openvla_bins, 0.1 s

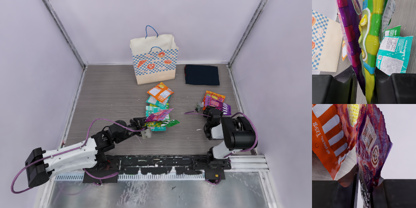R 397 28 1018, 34 -58 74, 20 -72 -66, 11. L -49 83 851, 80 -35 48, 26 94 24, 16. Camera 972, -2 -50 -87

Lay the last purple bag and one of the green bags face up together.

128 128 128 128 128 128 0 128 128 128 127 129 127 0
